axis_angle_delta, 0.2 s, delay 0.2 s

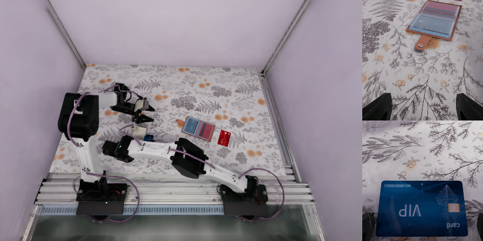R 240 157 23, 66 -16 -73, -21 -98 2, 92. L 362 119 68, -1 -89 -45, -100 1 1, 59. Camera -110 4 850, 49 -4 -87, 0 -100 4

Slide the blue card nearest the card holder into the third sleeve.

right position: -0.2 0.0 -1.5; rotation: -0.08 -0.88 0.47 0.4; gripper: 9.3
left gripper: 5.8
